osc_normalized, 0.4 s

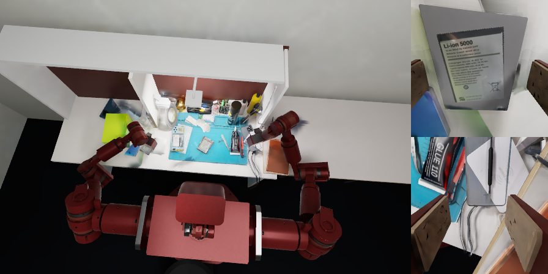R 425 -255 160, 13 6 -99, 43 -90 0, 40. L 390 349 28, -1 1 -100, -38 -92 -1, 74. Camera 35 -10 1263, 33 2 -94, 9 -100 1

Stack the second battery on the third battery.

[0.000, 0.000, 0.000, 0.000, 0.000, 0.000, -0.08, -0.003, 0.019, -0.045, -0.005, -0.003, -0.002, -1.00]
